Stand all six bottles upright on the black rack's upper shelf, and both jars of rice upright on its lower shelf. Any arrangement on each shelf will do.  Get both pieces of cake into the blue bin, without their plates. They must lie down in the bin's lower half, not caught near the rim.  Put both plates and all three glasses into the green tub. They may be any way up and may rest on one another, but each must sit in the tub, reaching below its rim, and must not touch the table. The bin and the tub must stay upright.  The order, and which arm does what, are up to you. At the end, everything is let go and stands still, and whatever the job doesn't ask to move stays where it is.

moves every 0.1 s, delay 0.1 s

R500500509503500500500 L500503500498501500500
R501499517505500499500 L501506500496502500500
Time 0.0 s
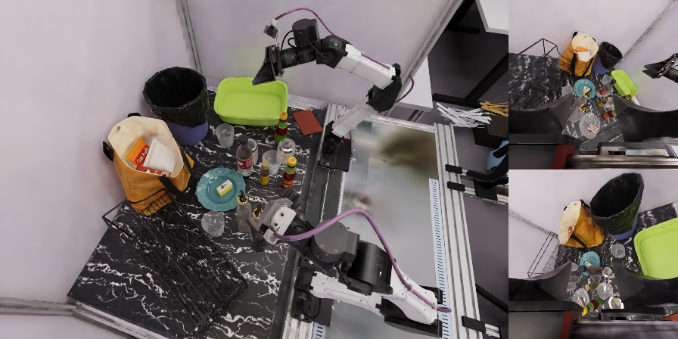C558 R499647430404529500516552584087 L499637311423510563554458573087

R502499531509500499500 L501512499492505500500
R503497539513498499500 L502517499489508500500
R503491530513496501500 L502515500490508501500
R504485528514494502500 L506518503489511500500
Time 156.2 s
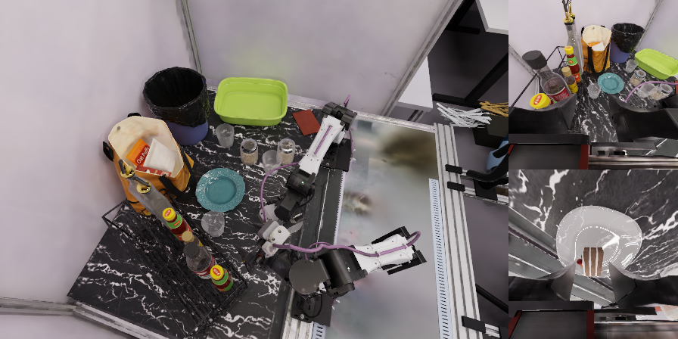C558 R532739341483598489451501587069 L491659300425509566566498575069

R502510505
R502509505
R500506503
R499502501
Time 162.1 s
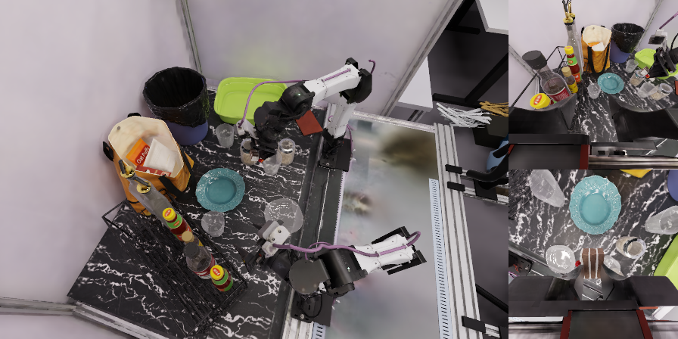C558 R500690383443580484482507598030 L491659300425509566566498575069

R474479513496503509500
R473479513496503510500
R471479514497503510500
R465473519496504512500
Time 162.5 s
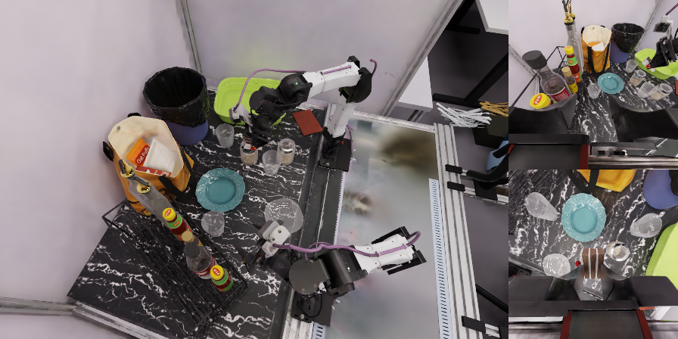C558 R494685391437577487488506599030 L491659300425509566566498575069

R469476513496503511500
R467479512496502511500
R467482513497502511500
R462479518497503512500
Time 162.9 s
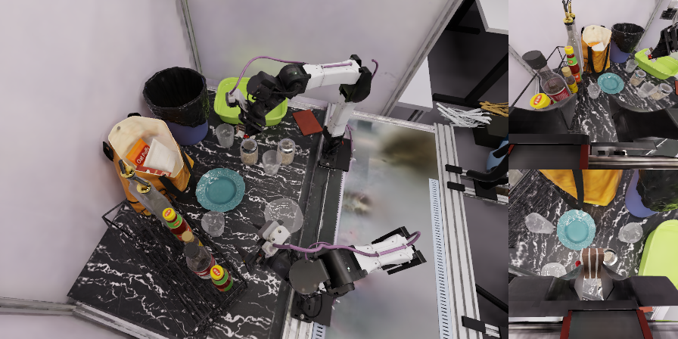C558 R488679399430571491494507600030 L491659300425509566566498575069

R465483513497503510500
R463483513498502510500
R463483514498502511500
R459480520498503512500
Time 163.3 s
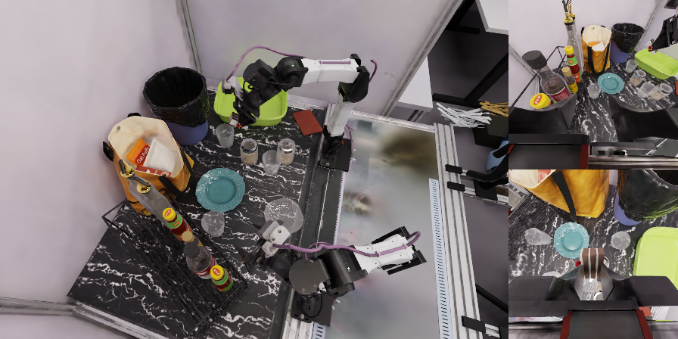C558 R482673406425566495499506600031 L491659300425509566566498575069

R465484516498502511500
R463482515498501511500
R462482515499501512500
R457478521499502513500
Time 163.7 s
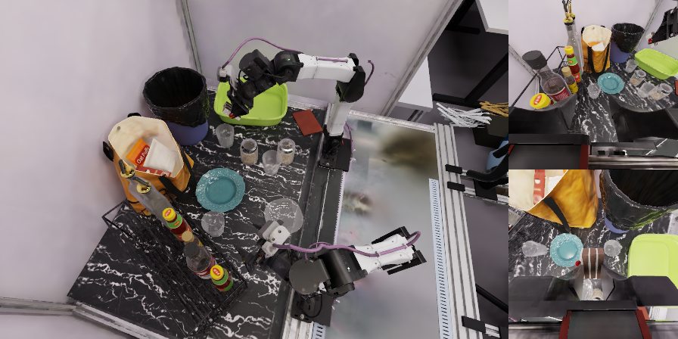C558 R475669414420561500504506600031 L491659300425509566566498575069

R463483516499501511500
R463482516500501511500
R462481516500501512500
R458477522500502514500
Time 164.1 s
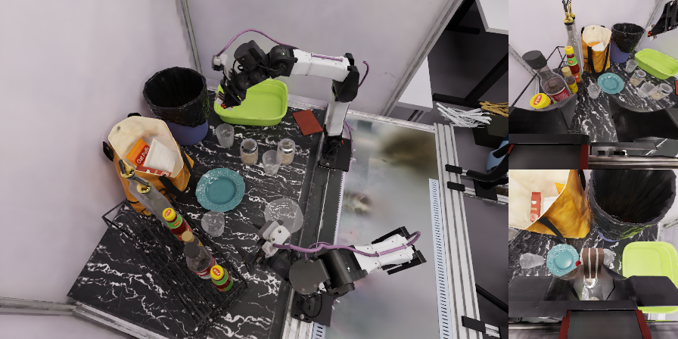C558 R467664423416554506510505599031 L491659300425509566566498575069

R464482518500501512500
R463482519500501512500
R462480518501500512500
R456476524501501514500
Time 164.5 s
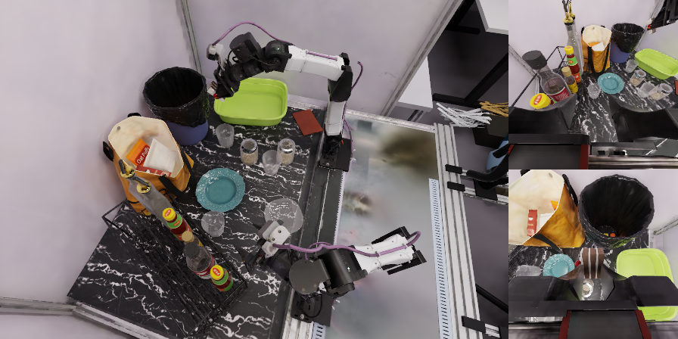C558 R462660430413548510514505599031 L491659300425509566566498575069

R463482519501500512500
R463484519502500512500
R462484518502499513500
R455479523503500515500
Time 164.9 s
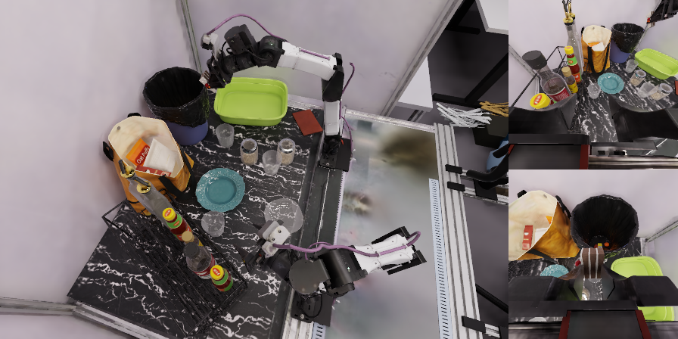C558 R455655438410542515517503598031 L491659300425509566566498575069

R451480528503500516500
R450483528504500516500
R458488519503498514500
R461494513504497514500
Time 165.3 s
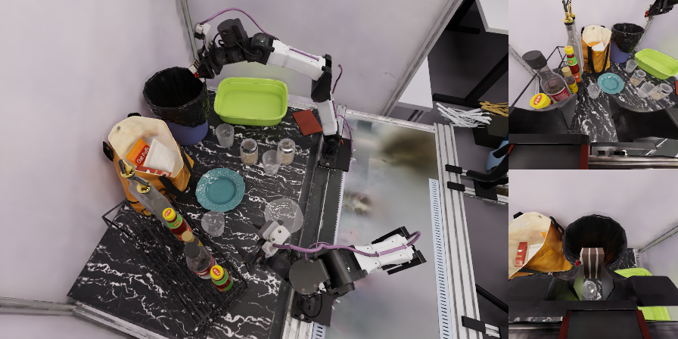C558 R444652448407532520522502598031 L491659300425509566566498575069

R462498509504496514500
R460506506504496513500
R460519504502496510500
R463528501501496506500
